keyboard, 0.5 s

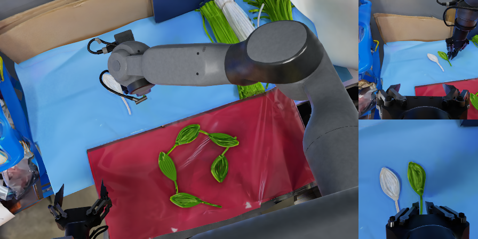R -103 1161 380, -3 99 14, 94 -2 35, 13. L -219 1026 108, -8 59 80, 99 -4 13, 88. Camera 1188, 0 97 24, 100 0 0

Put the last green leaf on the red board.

R> f2
